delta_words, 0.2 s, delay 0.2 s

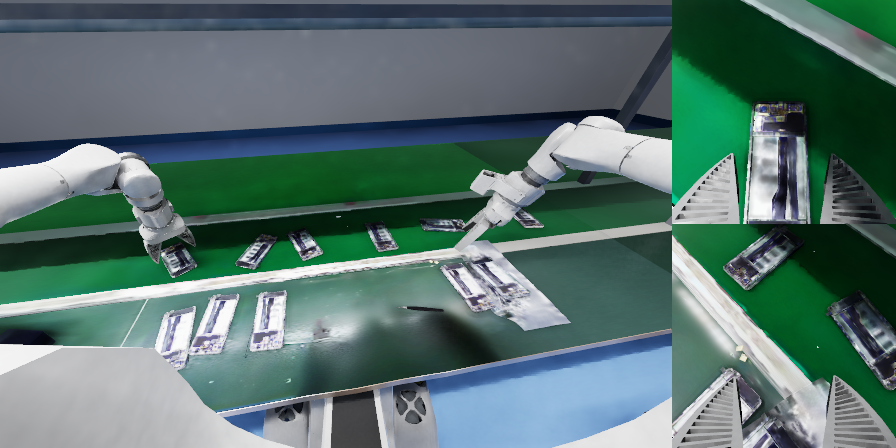R 389 492 593, -32 92 21, 55 0 84, 100. L -528 535 592, -26 93 28, 72 -1 70, 99. Base. Camera 572, -1 59 81, 100 1 0

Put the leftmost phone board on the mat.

R right 0 open 1 L left 3 down 12 near 2 tipleft 1 open 1 B500500500
